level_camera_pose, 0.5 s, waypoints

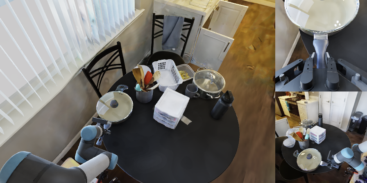R -226 1144 513, 11 89 44, 97 0 -24, 26. Camera 1231, 0 81 59, 100 0 0
R443786378511589544597500476026

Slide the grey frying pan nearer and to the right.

R443785371511588545597500476000
